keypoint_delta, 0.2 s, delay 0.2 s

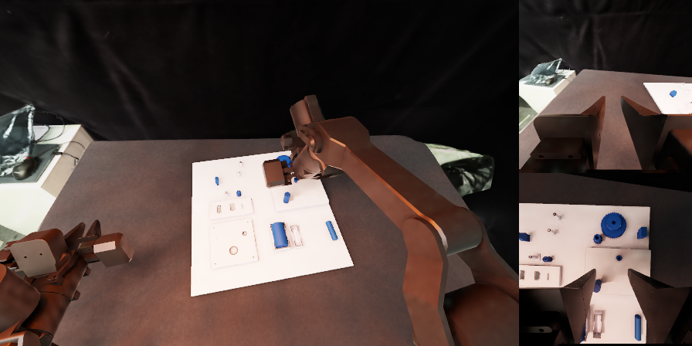R 98 466 329, -9 93 35, 98 1 22, 47. L -341 418 168, -20 31 93, 98 0 21, 23. Camera 556, 1 81 59, 100 -1 0

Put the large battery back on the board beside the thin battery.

R445516396523517430516515423 L500500500495501499504501501
